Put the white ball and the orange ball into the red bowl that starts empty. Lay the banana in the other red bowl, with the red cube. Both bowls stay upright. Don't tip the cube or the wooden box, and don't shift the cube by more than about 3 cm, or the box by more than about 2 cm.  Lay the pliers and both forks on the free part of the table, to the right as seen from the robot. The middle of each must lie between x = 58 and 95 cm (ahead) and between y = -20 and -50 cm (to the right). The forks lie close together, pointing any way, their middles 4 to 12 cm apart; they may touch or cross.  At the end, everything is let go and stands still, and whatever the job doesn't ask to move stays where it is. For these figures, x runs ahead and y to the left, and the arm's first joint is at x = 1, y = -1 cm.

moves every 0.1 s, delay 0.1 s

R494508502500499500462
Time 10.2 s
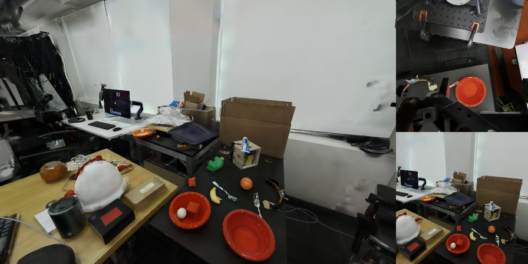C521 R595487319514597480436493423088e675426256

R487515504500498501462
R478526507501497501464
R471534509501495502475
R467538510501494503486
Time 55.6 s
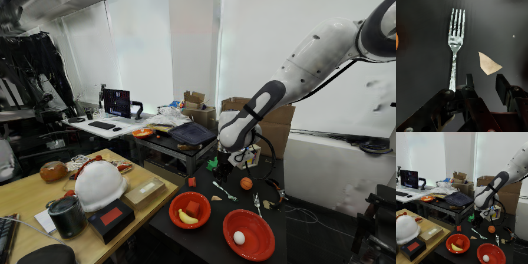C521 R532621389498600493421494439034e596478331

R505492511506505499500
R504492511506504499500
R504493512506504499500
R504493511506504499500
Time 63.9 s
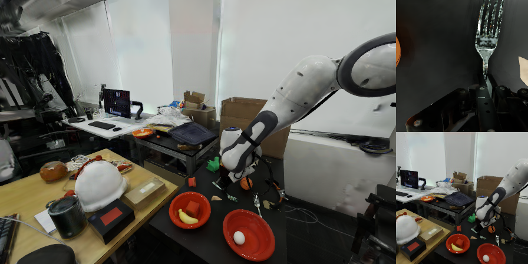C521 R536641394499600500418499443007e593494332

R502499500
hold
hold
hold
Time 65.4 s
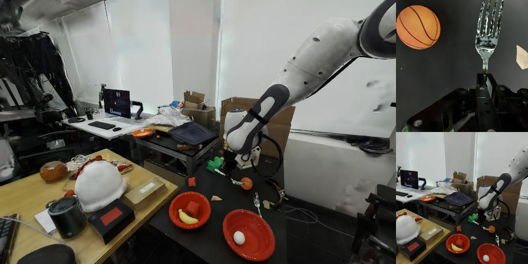C521 R544618399502600504426504433007e597475331

R544498521506484501493
R542504523506483501493
R539506523506482501493
R537506524507481501493
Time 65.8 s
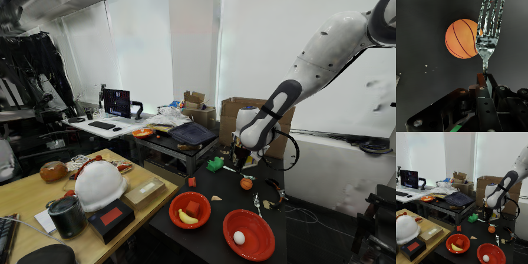C521 R559619405503600508438508422007e603471334

R536505525507481502493
R535504525507481501493
R535504526507481501493
R535504526507481501493
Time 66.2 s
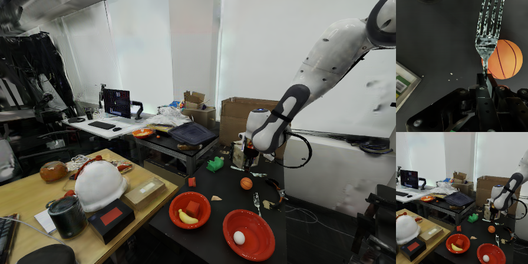C521 R572621412503599514454514412007e609471338

R535504526508481501493
R535505526508481500493
R535506527507481500493
R534507527507482500493
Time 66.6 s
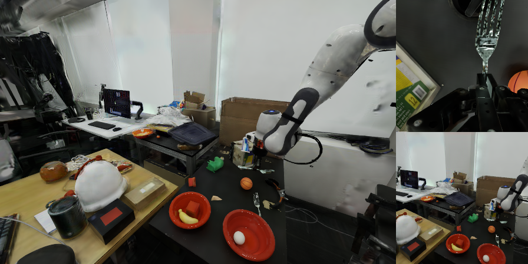C521 R585622418503598519472519406007e615471342

R533508528507483500493
R533510530507484500493
R533513530507485500493
R531517531507486500493
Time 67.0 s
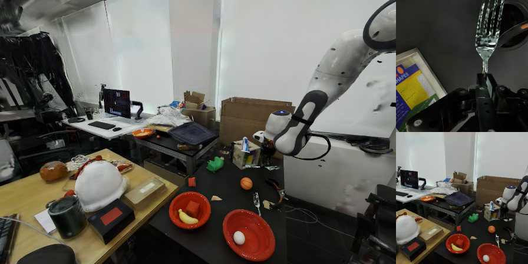C521 R598622424503597524488524404007e621472346

R528521532506487501493
R516519528505490502493
R508523528505494503493
R501524527504496504493
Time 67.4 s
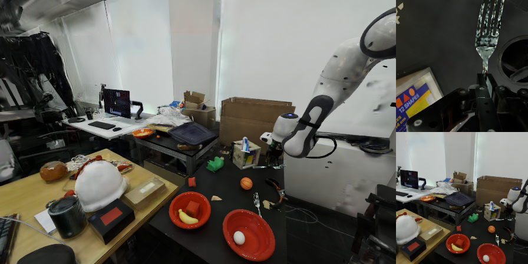C521 R609626429504596526497526404007e626476349

R497526526504497504493
R496524524504498504493
R494523522504498505493
R492521520503499505493
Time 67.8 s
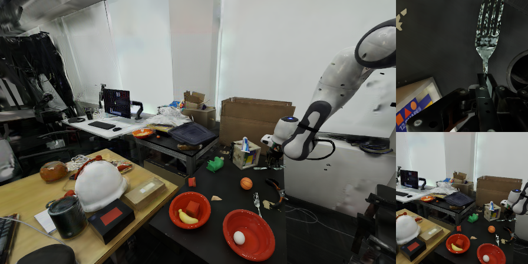C521 R611631432504596527499527404007e627480351

R490519519503499505493
R490518518503499505493
R491517517503499504493
R491517514503499504493
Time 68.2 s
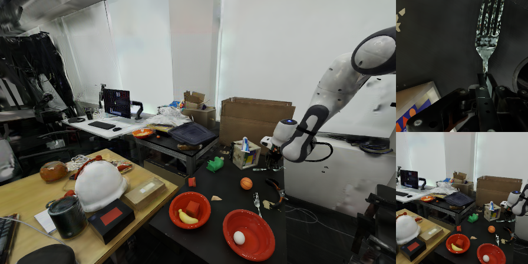C521 R611634434503596527499527404007e628484353

R492517512503499504493
R492515511503499504493
R492512511503499504493
R492510512503499504493
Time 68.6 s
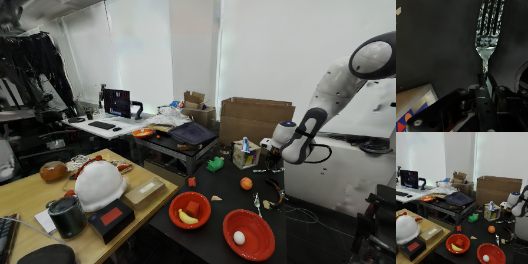C521 R611636434504596527499527404007e628486353

R492508513503499504493
R492507512503499504493
R492507512503499504493
R493507510503499504493
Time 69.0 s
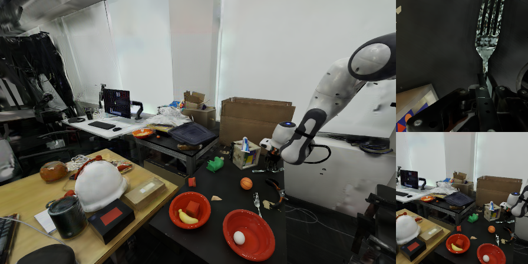C521 R610637435503596528499528404007e628488353

R495506507502499503493
R497504504
R498501502
hold
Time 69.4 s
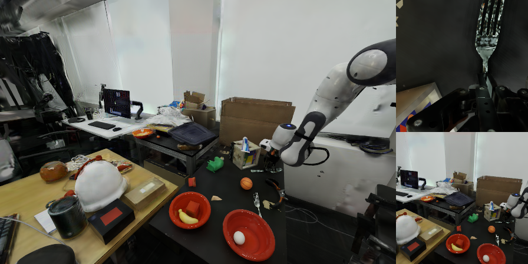C521 R609639437500596529499529404007e630490354

R499497499
R500498498
R501498497
R501498497
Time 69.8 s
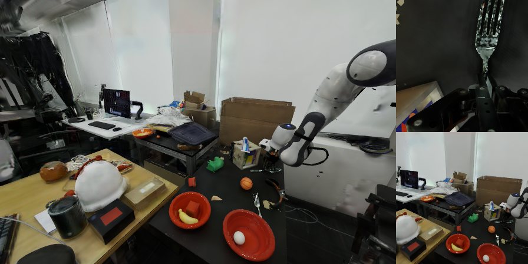C521 R608639437499596529499529404007e630491354

R501498497
R501498497
R501498497
R501498497
R501498497
R501498498
R501498498
R501498499
R501498499
hold
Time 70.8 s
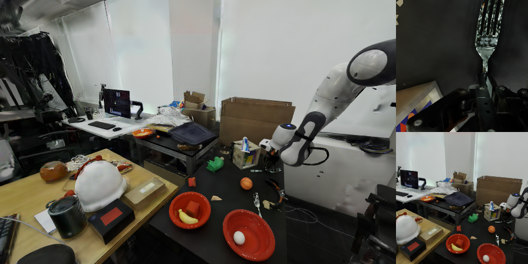C521 R609639437499596529499529404007e630490354

hold
hold
hold
hold
R501501501500501500520
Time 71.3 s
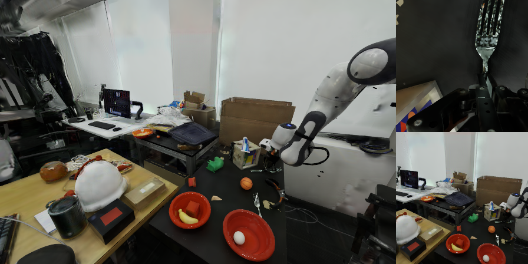C521 R609638437500596529499529404007e630490354

R500500501500501500520
R500500500500501500519
R500501500500501500510
R500501500
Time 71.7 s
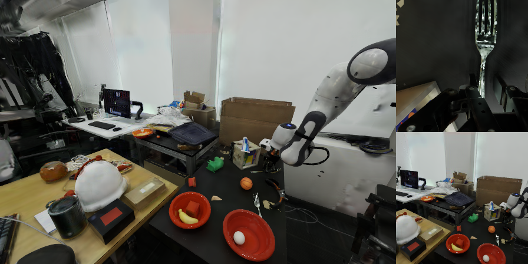C521 R609638437500596529499529404027e630489354

R499501500
R500491497
R500481494
R500471485499504501500
R500463477498508503500
R500466472497515505500
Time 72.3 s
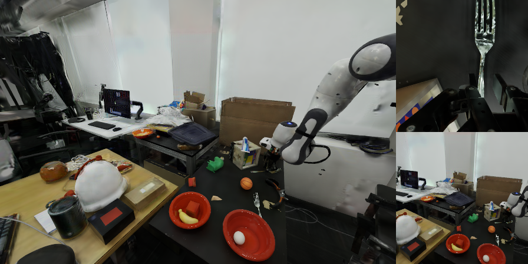C521 R609633435500596529497529404027e629485353

R501471470496520506500
R501479471495524507508
R500484472494526507508
R499488474494527507506
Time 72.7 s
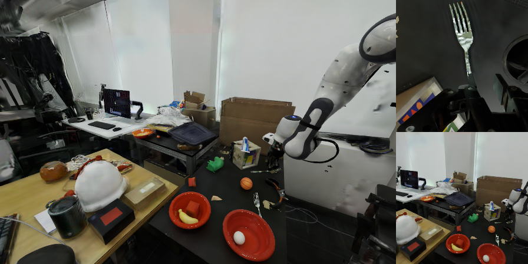C521 R609626428500597526476525406035e629476350

R498490475493527507500
R498491476493527507500
R498491477493528506500
R498491478493528506500
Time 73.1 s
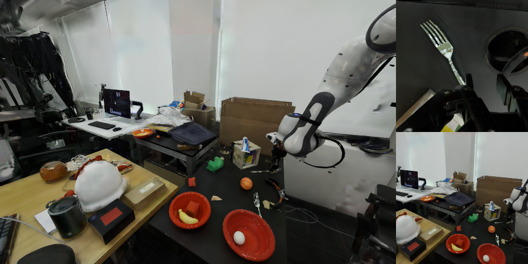C521 R609625422500598521451518415035e628471348

R497491479493528505500
R496492479493527505500
R496492479493527505500
R496493478493528505500
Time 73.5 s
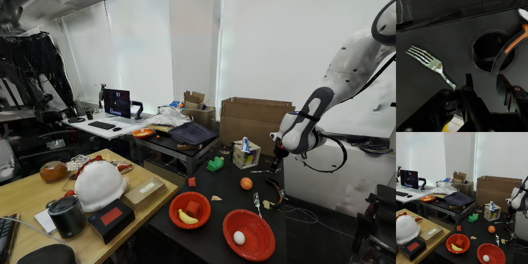C521 R610623417501599515429511430035e627468347

R497493478493528504500
R497493478493528504500
R496492478493528503500
R497492477493527503500
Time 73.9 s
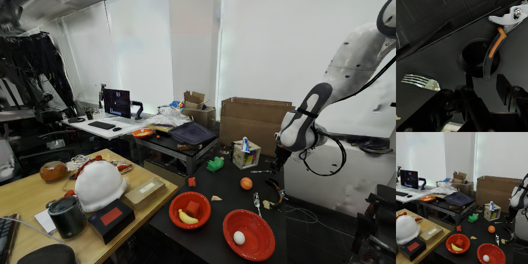C521 R610622411500600509413505452035e626465345

R497492479494525502500
R498493482495520502500
R499493485496516501500
R499494487496513501500
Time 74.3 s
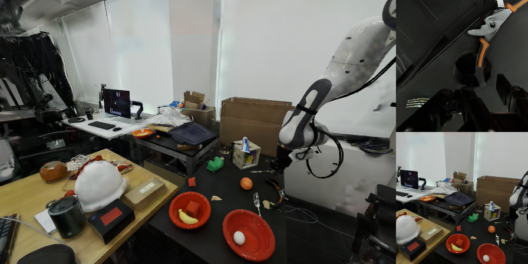C521 R609621406500600505404501471035e625462343

R499494488497512501500
R499494489497512501500
R498495489497511500500
R498495490497510500500
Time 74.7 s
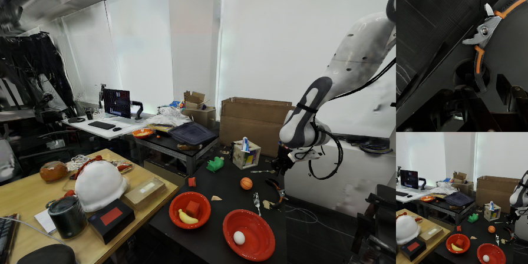C521 R610620403500600503402501481035e624461342

R498495493497507500500
R498496496498504501500
R498496498499503501500
R498497499
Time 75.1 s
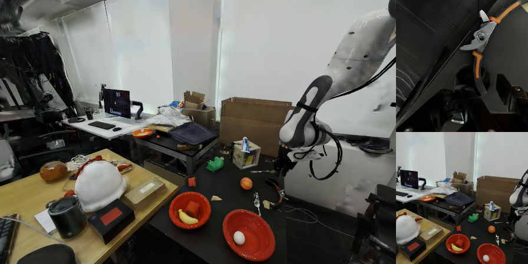C521 R609620401501600501401501485035e624460341

R498497499
R498498500
R498498500
R498498499
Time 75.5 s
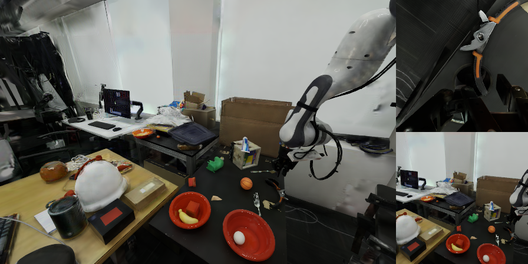C521 R610619401500600501401500487035e624460341

R498499499
R498500499
hold
hold
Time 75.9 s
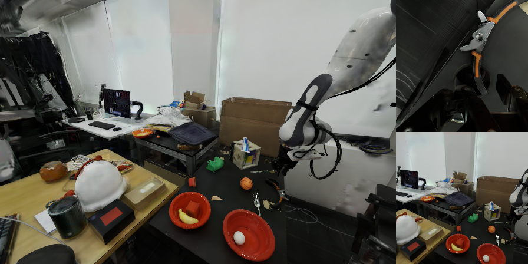C521 R609619401500600501401500487035e624459340

hold
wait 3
R500509502
R499518504
R499531504
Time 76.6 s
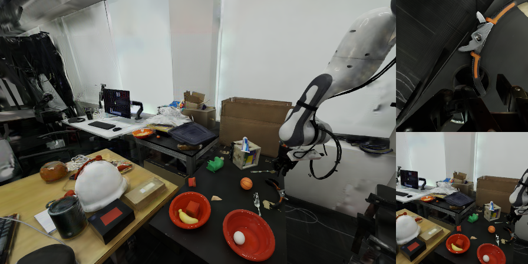C521 R609619400500600501401500487035e623460341

R499541505
R499538508
R499538511
R499535513
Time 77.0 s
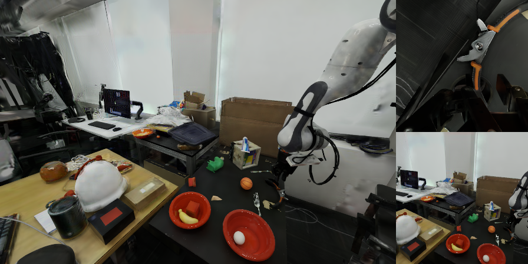C521 R609627398501600498401501487035e622465343

R499532513
R499527513503500501500
R499525513503499501500
R499522512503499501500
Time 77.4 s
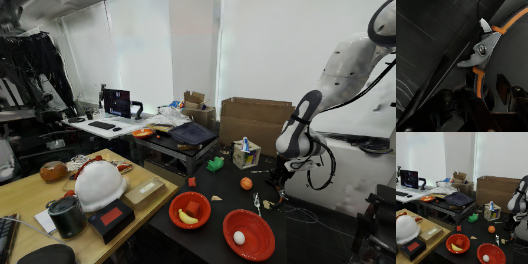C521 R609633399501600498401501487035e622470346

R499520512503499501500
R499519511503499501500
R500518510503500501500
R500518508503500501500
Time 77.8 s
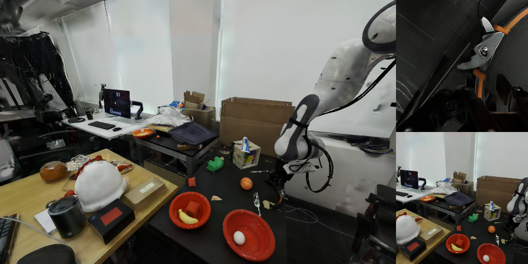C521 R609636399501600498401501487035e621473347

R501516507503500501500
R500514508503500501500
R500512509503500502500
R499510510504500502500
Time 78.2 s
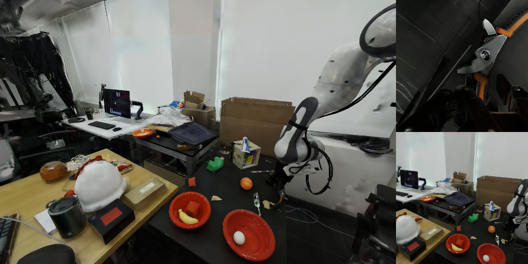C521 R609638398501600497401501487035e621475347

R500509510504499502500
R500509509503499501500
R501508507
R500507505
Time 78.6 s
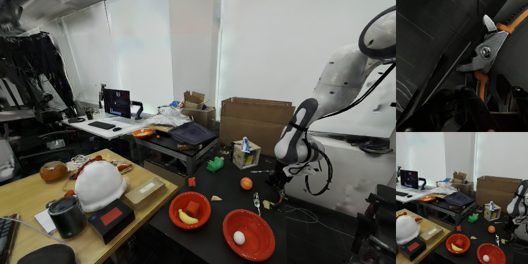C521 R609639400500600499401500488035e622476348

R500504504
R500501502
hold
R500498499
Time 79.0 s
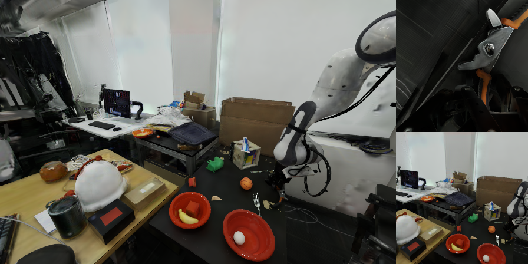C521 R609641401500600500401500487035e622478349

R500498499
R500498498
R500498498
R500498498
R500498499
R501498499
R501498499
R501498499
R501498499
R501498499
R501498499
R501498498
R501498498
R501498498
R501499498
R501499498500500500465
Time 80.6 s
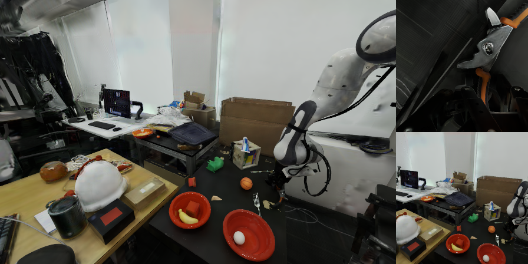C521 R609640401500600500401500487035e622478349

R500500499500500500465
R500500500500500500467
R500500500500500500478
R500500500500500500486
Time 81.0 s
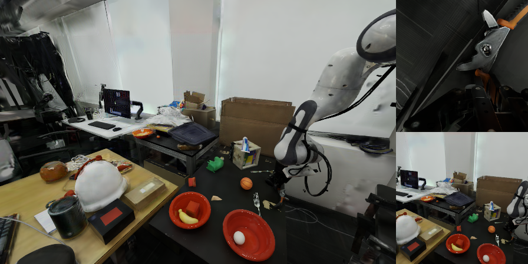C521 R609640401500600500401500487014e622477349

R500500500500500500486
R500500500500500500486
R499490501
R498480502
R500463508500503500490
R502449514500507500490
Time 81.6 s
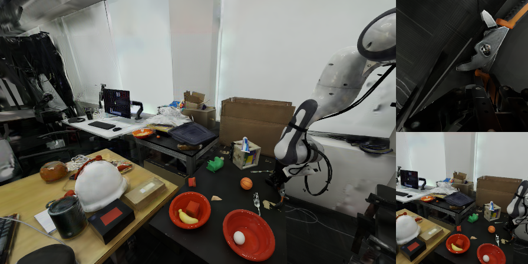C521 R609638402499600501401500487014e623474348

R507451519499514500490
R511458522499521499490
R513473522499526499490
R513486521499528500490
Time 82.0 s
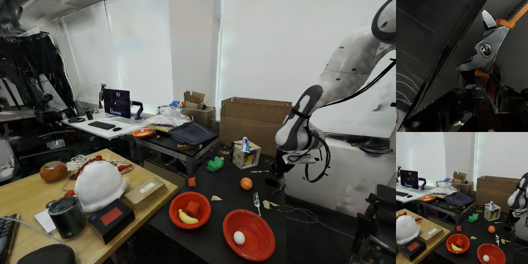C521 R613625409500600502400500501014e624467345

R511496521499529500490
R509500523499529500490
R509502526499529500490
R509504528499529500490
